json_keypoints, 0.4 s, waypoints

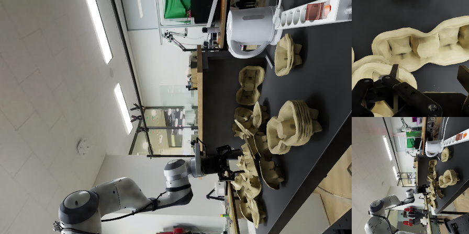R 476 131 123, -10 -42 -90, -95 32 -4, 84. Camera -30 -588 298, 73 68 11, 7 9 -99
{"arm": {"points": [487.6, 181.6, 230.8, 524.7, 114.7, 124.7, 426.4, 147.5, 120.4]}}

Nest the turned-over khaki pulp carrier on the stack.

{"arm": {"points": [430.8, 131.6, 185.3, 495.7, 90.9, 79.2, 392.4, 97.7, 64.9]}}
